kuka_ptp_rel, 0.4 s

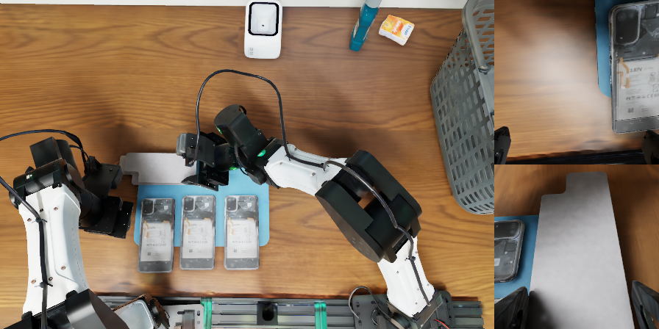R joints 42 127 74 9 -36 -27, 323 178 49, 4 83 -56, 100 -6 -2, 68. L joints 23 81 55 -67 1 34, 197 331 108, -4 -3 -100, -20 -98 4, 85. Camera 41 60 919, 31 -1 -95, -5 -100 0

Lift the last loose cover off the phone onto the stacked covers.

R: PTP_REL {A1 0.83, A2 2.88, A3 1.49, A4 1.70, A5 0.53, A6 0.59}
R: GRIP(57.2)
L: PTP_REL {A1 0.15, A2 0.35, A3 0.25, A4 -0.33, A5 0.13, A6 0.18}
L: GRIP(83.5)
